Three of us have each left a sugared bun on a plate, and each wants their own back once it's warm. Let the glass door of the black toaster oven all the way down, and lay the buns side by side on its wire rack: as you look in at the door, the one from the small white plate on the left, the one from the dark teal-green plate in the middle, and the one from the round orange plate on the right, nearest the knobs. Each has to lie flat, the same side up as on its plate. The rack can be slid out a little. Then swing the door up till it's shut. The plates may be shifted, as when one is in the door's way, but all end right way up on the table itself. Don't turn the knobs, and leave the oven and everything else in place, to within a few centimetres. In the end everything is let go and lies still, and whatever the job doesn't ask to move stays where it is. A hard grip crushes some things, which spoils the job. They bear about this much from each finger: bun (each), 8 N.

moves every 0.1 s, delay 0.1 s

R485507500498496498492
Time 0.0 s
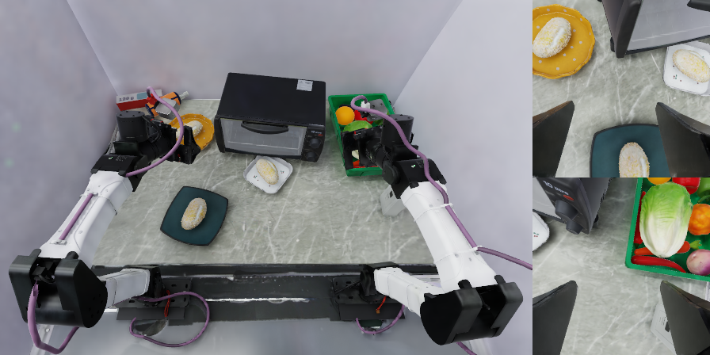C559 R568654366489556582596484524088 L445658373538547579592490462088

R471515499496491496492
R448527499492484493482
R434536498489480491487
R428541499488478488477
R427539499489478487486
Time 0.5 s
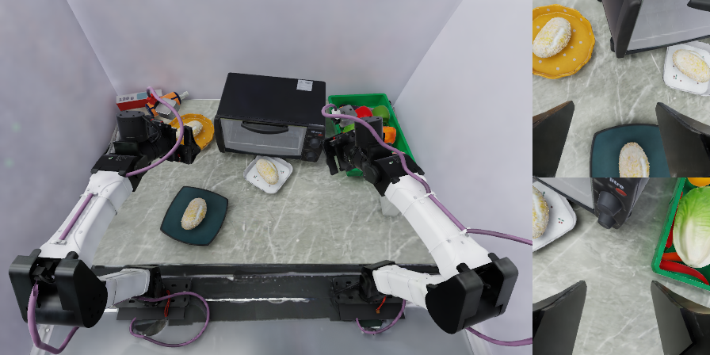C559 R548665364477567570587483546064 L445658373538547579592490462088

R428533502492478488477
R426525505494477489487
R425523507495477490479
R423525507494477490488
R426530508496481492487
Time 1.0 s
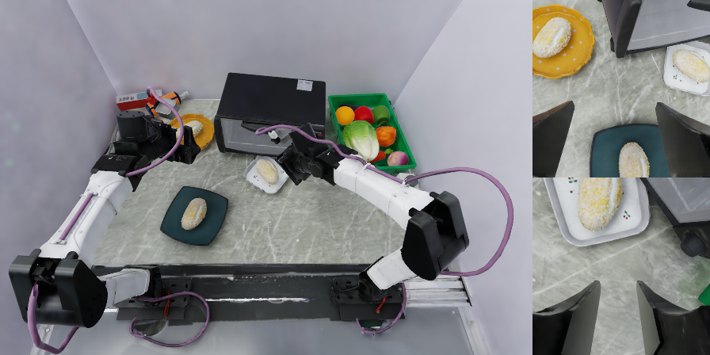C559 R519683364469581549566481573031 L445658373538547579592490462088

R428533508497486494495
R441529508499491497500
R450521511502496500500
R468506512504499502500
R481494513506501503500
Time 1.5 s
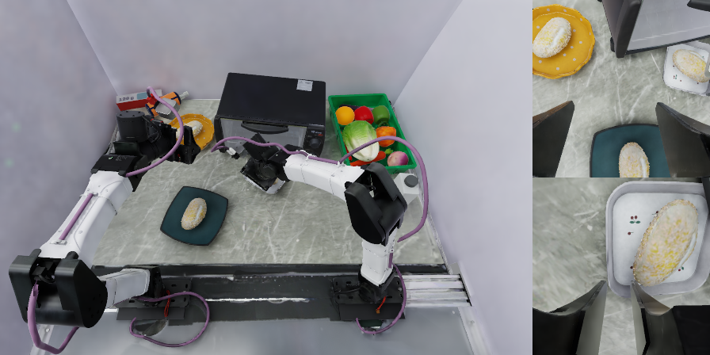C559 R498699364470587538553482583026 L445658373538547579592490462088

R488487512506502504500
R490485511505502504500
R491486509505501504500
R491486509504501503500
R492488507504501503500
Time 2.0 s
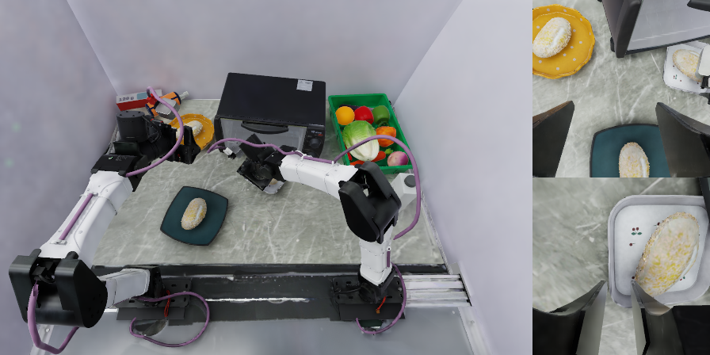C559 R497698365469586541554481582026 L445658373538547579592490462088

R494491505503501502500
R498497501
hold
hold
hold
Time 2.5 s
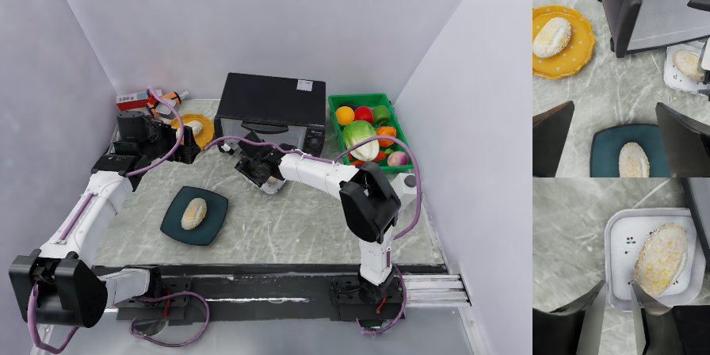C559 R495696367468584543555480581026 L445658373538547579592490462088

hold
R496510500
R492519501
R489527502500499500500
R489536502
R494535502
R499531501
R503527500
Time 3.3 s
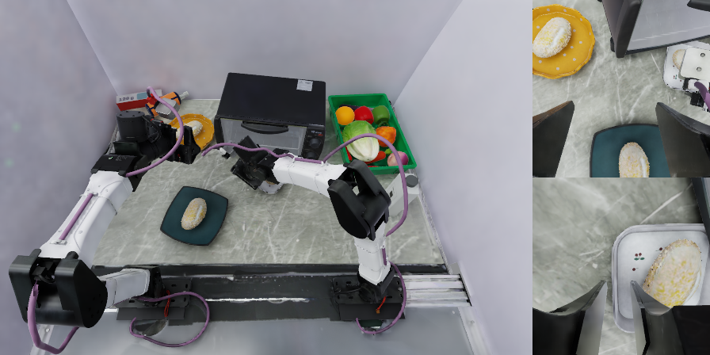C559 R491703369466583544555480581026 L445658373538547579592490462088

R505526499
R506523499498500498500
R506521498497500497500
R507517497497500497500
R507515497497500497500
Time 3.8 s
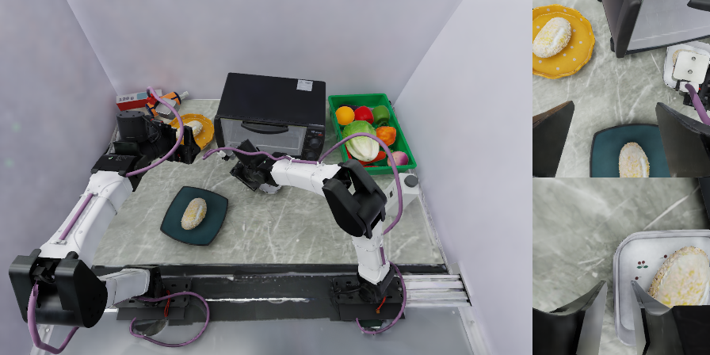C559 R490706369465583544555479581026 L445658373538547579592490462088

R507514497498500497500
R507514497498500497500
R507513497498500497500
R506511497498500498500
R504506499
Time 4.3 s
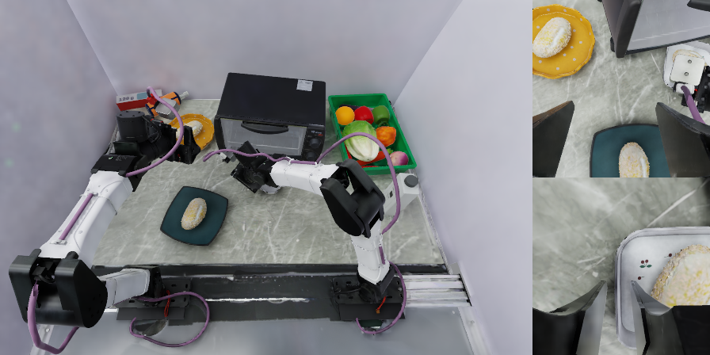C559 R491709368467584543555480581026 L445658373538547579592490462088

R502501500
hold
hold
R500499500500499500473
R500499500500499500473
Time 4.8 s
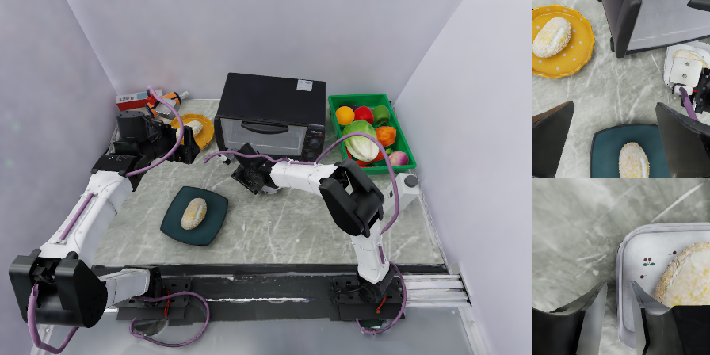C559 R492709368467584543555480581017 L445658373538547579592490462088

R500499500500499500483
hold
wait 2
R503499492
R505499485
R511499476
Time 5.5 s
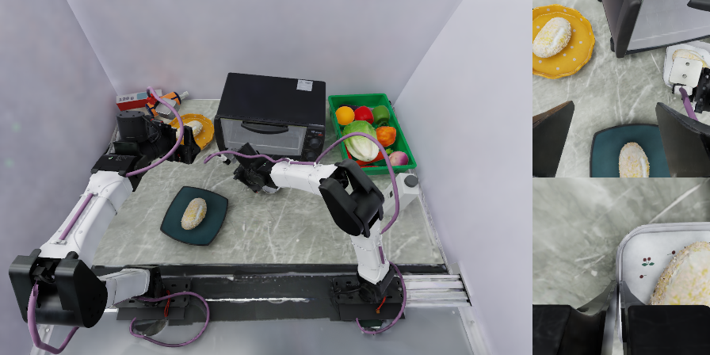C559 R492709368467584544554478581005 L445658373538547579592490462088

R515498468498502500496
R524498463498505500496
R529497461497507500496
R536497464497509501496 L515498501499499501488
R540497468497512501496 L529496502499497502488
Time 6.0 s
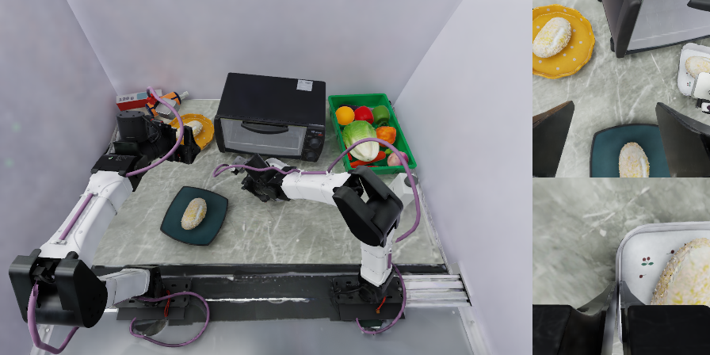C559 R501709357468584544554478581005 L445658373538548579592490462085

R544497475498514501496 L548493504498495503474
R548497480498516502496 L559488507498493504483
R551498485498517502496 L558483510498489504471
R555499489499519502496 L555483512498487505482
R556499491499520502496 L552486511498485505471
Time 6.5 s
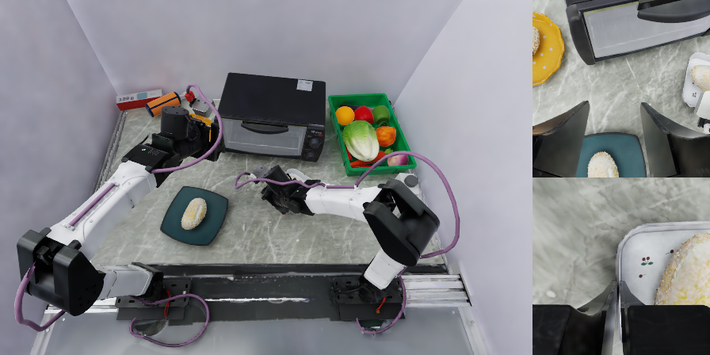C559 R519709349474584548564478574004 L471656373536553577592493462043

R555500490499519502496 L551488510498484505482
R552500491499518502496 L552489508498484506471
R550501491499517502496 L552488508498485506482
R541502493499514501496 L543489507498486505478
R534503494498511501496 L533491505498487505490
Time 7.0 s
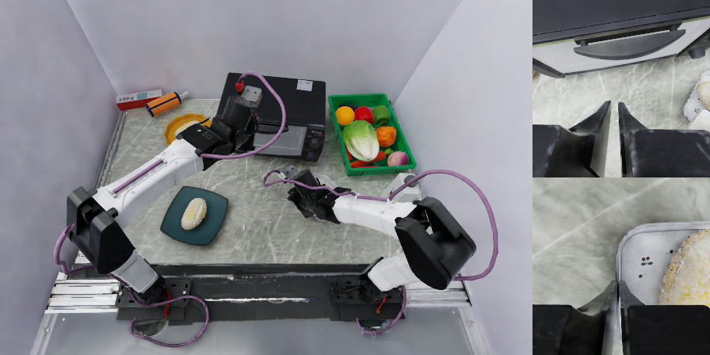C559 R538708347482583552576478561004 L497652377525556579596498471004

R520503495498508501496 L512496501498489504500
R511503495498505501496 L499497500499491504500
R505502495498503501496 L492499498500494503500
R503502495498503501496 L493497500500496502500
R503502495498503501496 L496495501501497501500
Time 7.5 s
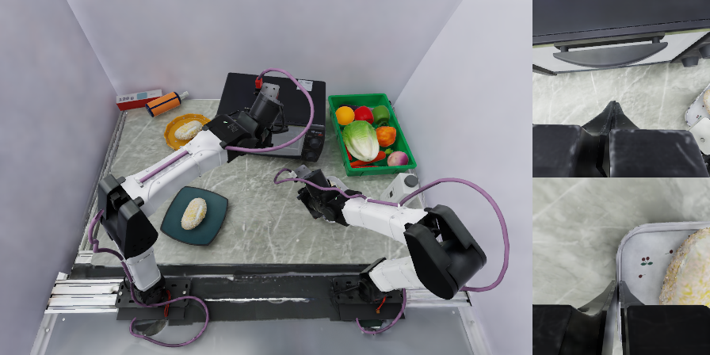C559 R543708347485583554579477557004 L501653377518559579597501478000

R504502495498503501496 L497494501
R503502495498503501496 L498494501
R503503495497503501496 L500496501
R502503496497503500496
R501503496497502500496
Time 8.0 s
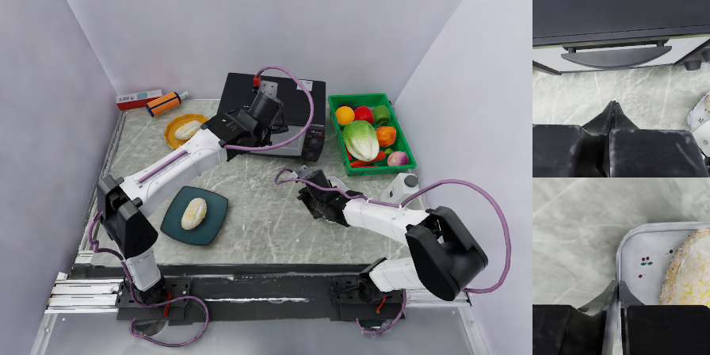C559 R543708347485583554580478556004 L499651377515558580598501480000

R501503496 L502502499
R501503496 L502501499
R501502496
R500502497
R500502497
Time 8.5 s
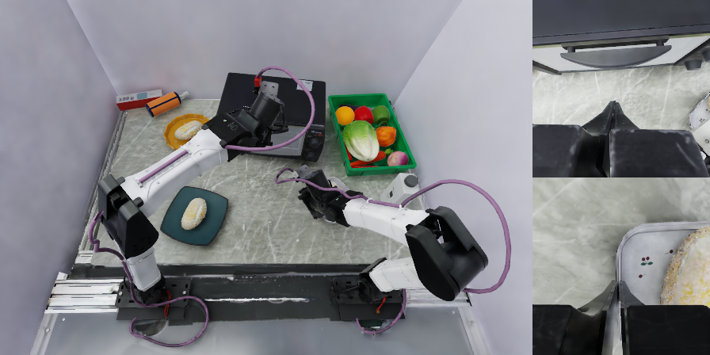C559 R543708346486583554581478555004 L500651377515559580598502480000

R500501498
hold
hold
hold
hold
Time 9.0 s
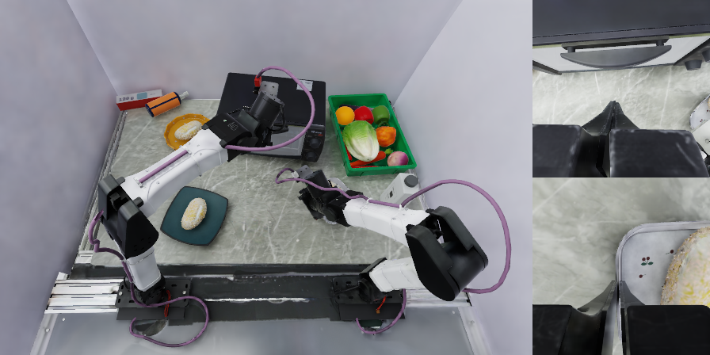C559 R544709346486584553581479555004 L500651377515559580598502480000

hold
hold
R498500501500499500522
R498500501501499500522
R499499502502499500519
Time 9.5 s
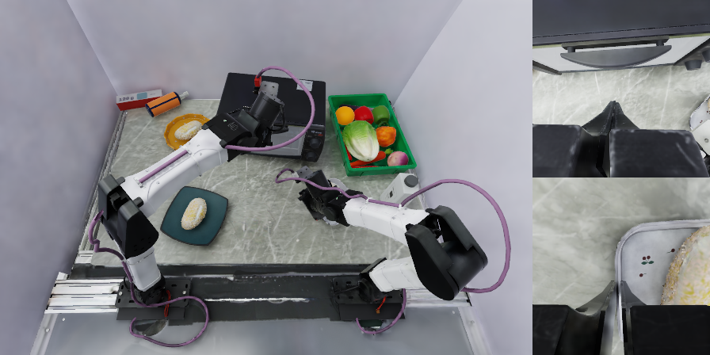C559 R544711343486587547581482556024 L500651377515559580598502480000

R497492511507499501500
R497491512508499501500
R498491512508499500500
R498492511507500500500
R501481506505500499500 L502503513499500500500
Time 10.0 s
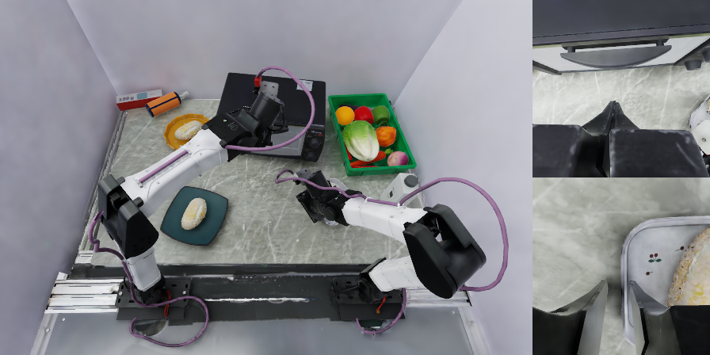C559 R543710344485585550581482556025 L500651377515559580598502480000

R502471500503500499500 L505506526498500500500
R507459499503501501512 L506509539496501500500
R510451501503503503512 L504514545495501501500
R519461508505507508526 L500516546494501502500
R527474512505511511518 L500515543494502503500
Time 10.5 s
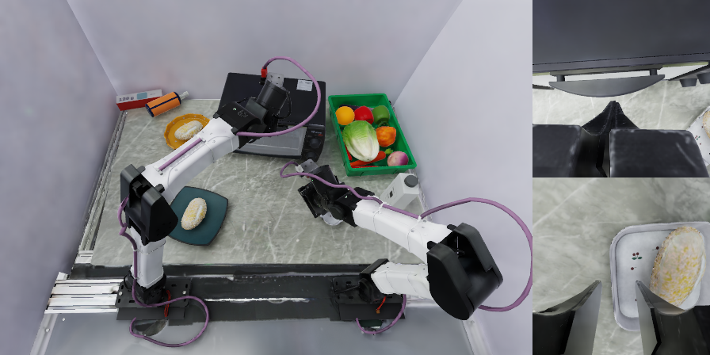C559 R545695347482579559584481551041 L504654391515560579598500481000

R530487515505512515531 L500517528494503502500
R527495516505511517519 L497519514495503502500
R522498517506510518528 L494521501495502503500
R516494520508509519516 L494518499497502502500
R505493515507504515511 L494521499
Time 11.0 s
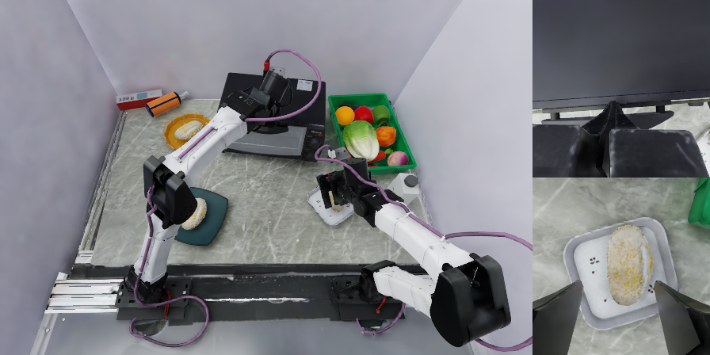C559 R560691354484571569595492531086 L506659398515563576598501480000

R497494510505501511500 L495521500
R500500500500500500500 L500500500500500500500
R500500500500500500500 L500500500
R501501499 L502500498
R500501499 L499501499
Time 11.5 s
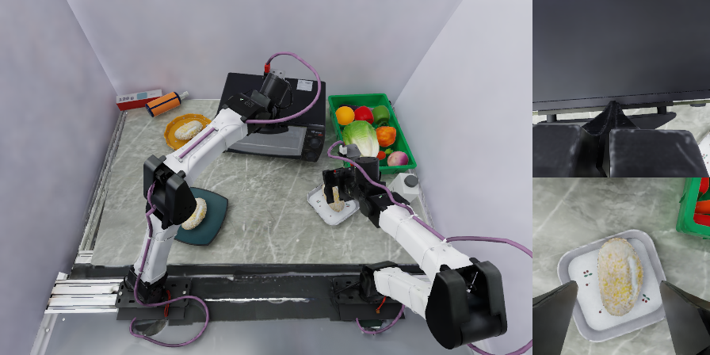C559 R561690356482566573596495528087 L506659399516563576598500480000

R499502498 L497503498
R499502498 L498503498
R499502498 L498502499
R499502498 L499502499
R499502498 L497501496499500501500
R500502498 L496501493498501502500
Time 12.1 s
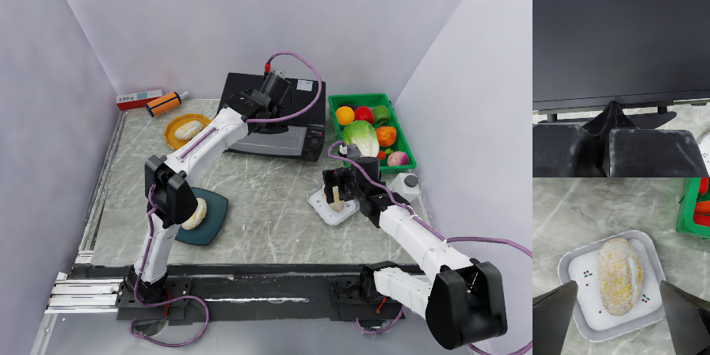C559 R561690356482566573596495528087 L506660398515564576598501480000

R500502498 L496504493
R500502498 L496506494
R499502499 L497509494
L497512494
L497515495
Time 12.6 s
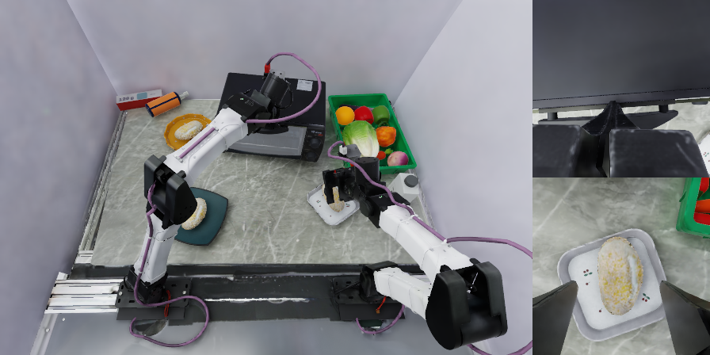C559 R561690356482567572596495528087 L505660398515563576598501480000

L496519495498501502500
L496526495497501502500
L497533496496501502500
L496536492496501503500
L495538487495501504500
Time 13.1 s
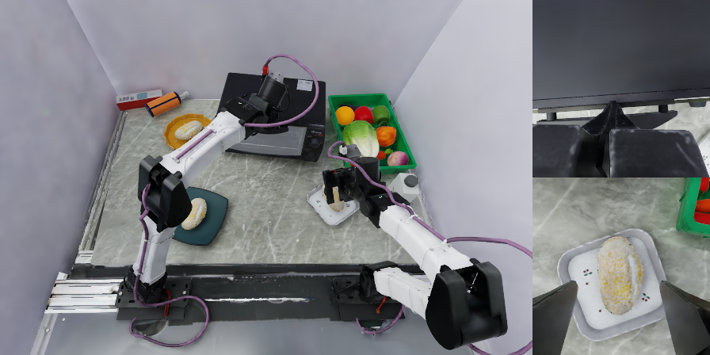C559 R561690356482567572596495528087 L505660398517560578598499480000

L494540480494501505500
L492541473492501506500
L490542463490501507500
L488542454488502507500
L486545444486502509500
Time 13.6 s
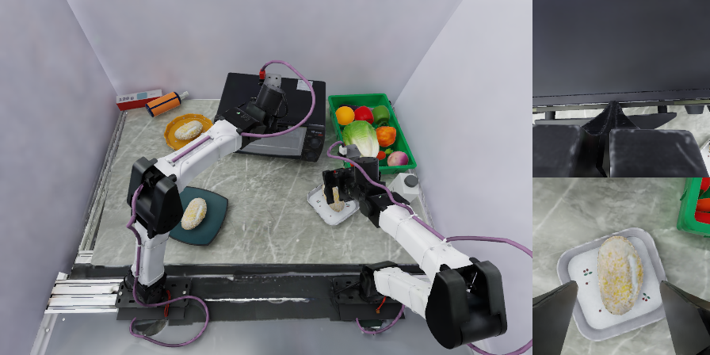C559 R561690356482567572596495528087 L505660396517553583598496482000

L485548439485503510500
L483550438486503510500
L482551440486502509500
L483537446486502509500
L485521454486501509500
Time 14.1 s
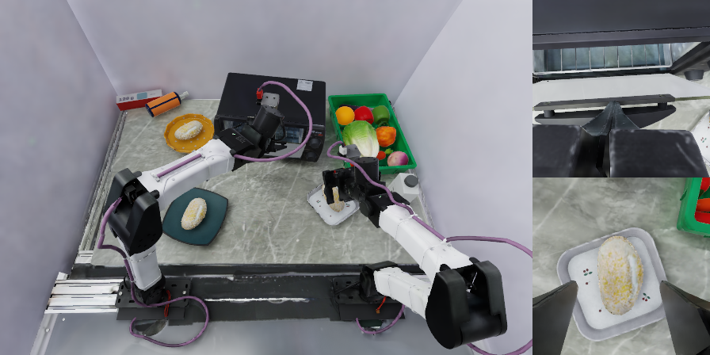C559 R561690356482567572596495528087 L503665379518556580598497480000

L485504464486501509500
L485487469488500508500
L488477487489500506500
L493474505491500504500
L496480519492500502500
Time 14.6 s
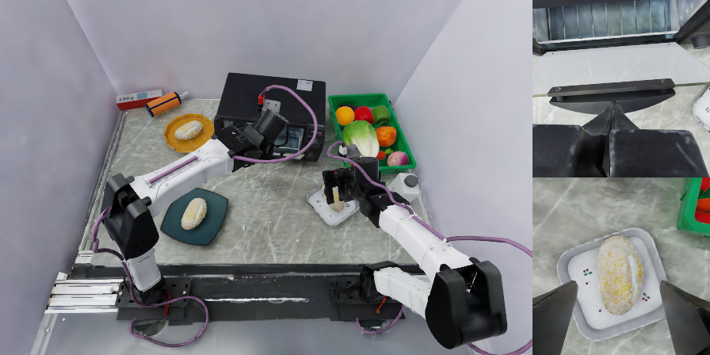C559 R561690356482567572596495528087 L502659373515565575598501479000

L496493525490501504500
L490506516490501505500
L490508506492501505500
L491508495495502504500
L494503494497502502500
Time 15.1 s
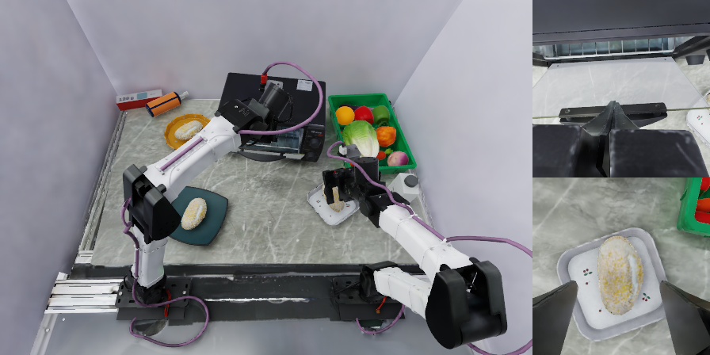C559 R561690356482567572596495528087 L502657380513570570598501481000

L496501497
L496500498
L496500498
L497500498
L497499499
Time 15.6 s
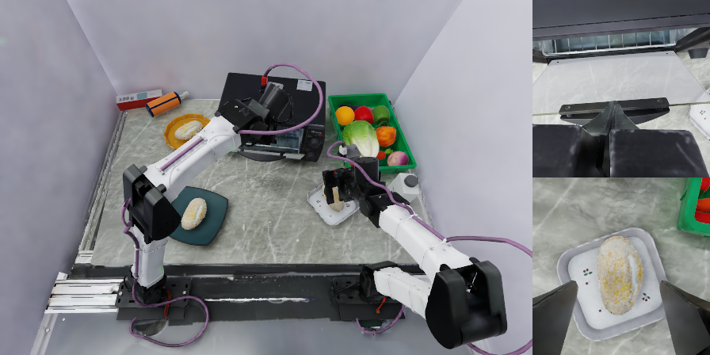C559 R561690356482567572596495528087 L502658379514571569598502479000

L496498499
L496497500
L497497500
L498495500
L499494500
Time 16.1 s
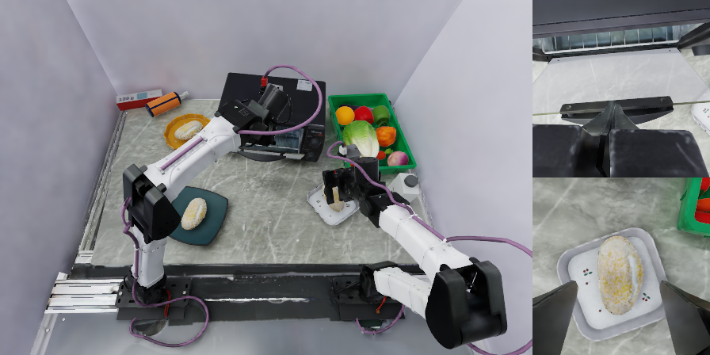C559 R561690356482567572596495528087 L502658379513572568598502479000

L500496500
hold
hold
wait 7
L502512507
L503522514
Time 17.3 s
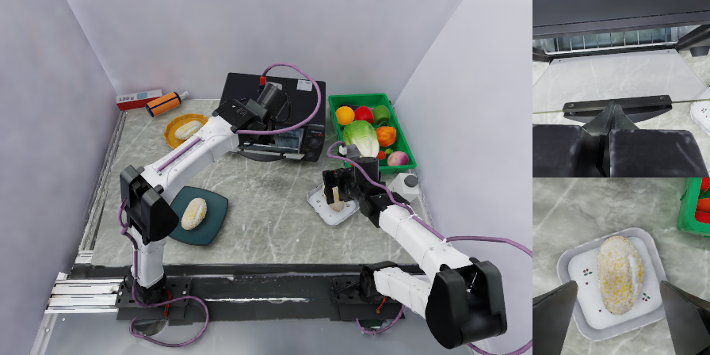C559 R561690356482567572596495528087 L501657379514571569598502479000

L505534520
L506540524501500499500
L507545508
L506548488
L505545471501502498500
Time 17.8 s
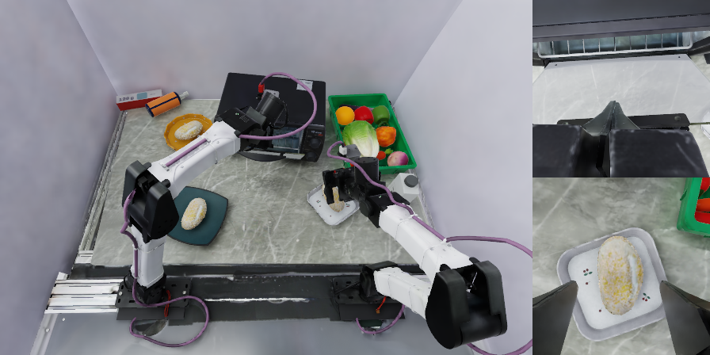C559 R561690356482567572596495528087 L500673382511573568598503481000

L504532462503502497500
L507527460504502496500
L508530463503501497500
L507537469
L505542475
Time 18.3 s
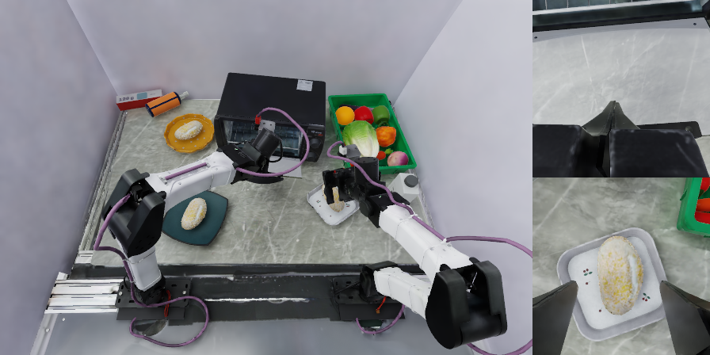C559 R561690356482567572596495528087 L498686369513570570598502480000

L505539481
L505534486
L506530489
L506531490
L506534489
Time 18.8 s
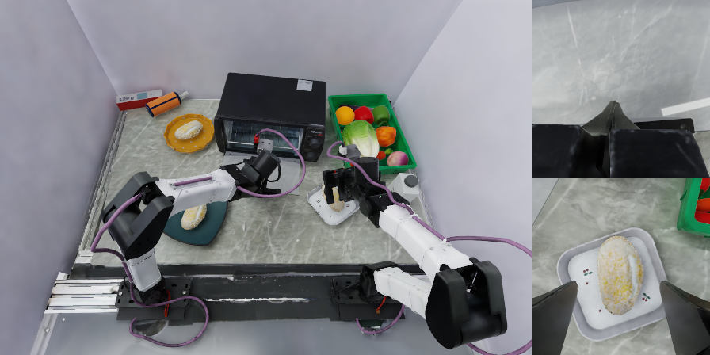C559 R561690356482567572596495528087 L498697364514570570598501480000

L505537488
L504532490
L504525492
L501526490496501503500
L500526489495501504500
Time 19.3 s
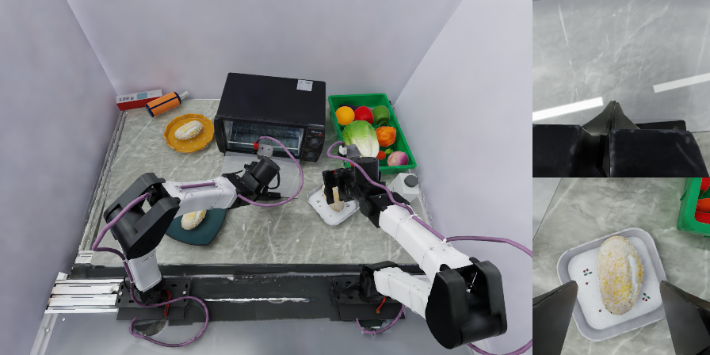C559 R561690356482567572596495528087 L499700364516566573598498480000

L497511491497506510514
L495497493500511515507
L492477498504517523508
L489458504508522529500
L487452511512524533508
